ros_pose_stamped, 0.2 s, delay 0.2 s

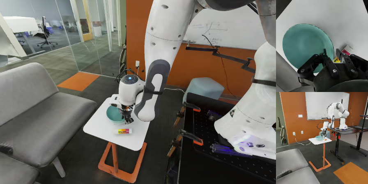R 532 62 55, 14 -9 -99, -86 48 -17, 39. Camera 318 419 608, 28 -74 -61, -92 -39 5
pose: {position: {x: 0.5323, y: 0.0618, z: 0.0547}, orientation: {x: -0.504, y: 0.860, z: -0.076, w: 0.037}}
gripper: {position: 0.0386}

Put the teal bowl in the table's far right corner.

pose: {position: {x: 0.5314, y: 0.0633, z: 0.0533}, orientation: {x: -0.499, y: 0.863, z: -0.066, w: 0.040}}
gripper: {position: 0.0000}
